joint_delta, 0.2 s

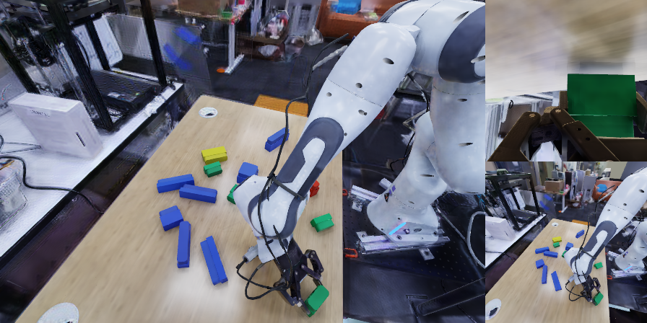R joints 2 27 22 -132 45 118 -152, 280 320 37, -65 51 -56, -63 -78 2, 64. Camera 467 513 693, 7 -69 -72, -98 -16 5

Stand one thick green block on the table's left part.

R498528501525485500491460
